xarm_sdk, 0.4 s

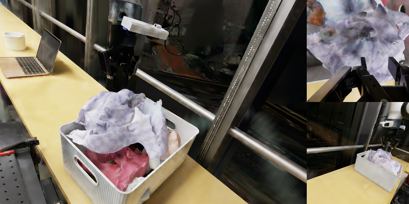R 566 25 295, -9 -23 -97, -98 -12 12, 41. Camera 299 -412 538, 61 63 -48, 78 -59 22
arm.set_servo_cartesian([565.8, 24.9, 294.9, 172.7, -12.2, -81.4])
arm.set_gripper_position(394)

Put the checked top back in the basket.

arm.set_servo_cartesian([456.5, 24.1, 387.7, 171.8, -11.3, -80.4])
arm.set_gripper_position(850)
